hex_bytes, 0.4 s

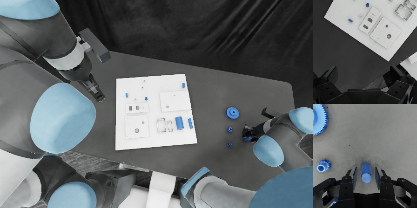R 423 715 123, -1 100 0, 87 0 -50, 31. L -198 435 228, -2 100 1, 65 2 -76, 85. Camera 758, 0 93 37, 100 0 0

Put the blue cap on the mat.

8127C767B78066F603A2B800800800800800800002
